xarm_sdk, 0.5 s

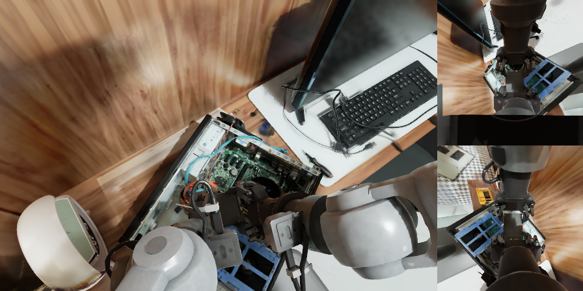R 478 -5 221, 45 25 -86, 88 -29 37, 70. L 491 35 221, 26 -37 -89, -88 30 -38, 69. Camera 396 90 809, 34 -23 -91, -55 -83 1
right.set_servo_cartesian([477.6, -4.7, 221.2, 156.5, -20.3, 80.5])
right.set_gripper_position(661)
left.set_servo_cartesian([490.8, 34.7, 221.0, -157.0, -14.5, -115.0])
left.set_gripper_position(660)

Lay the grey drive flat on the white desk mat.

right.set_servo_cartesian([477.6, -4.7, 221.2, 156.6, -20.2, 80.5])
right.set_gripper_position(269)
left.set_servo_cartesian([490.8, 34.7, 221.0, -156.9, -14.6, -115.0])
left.set_gripper_position(849)
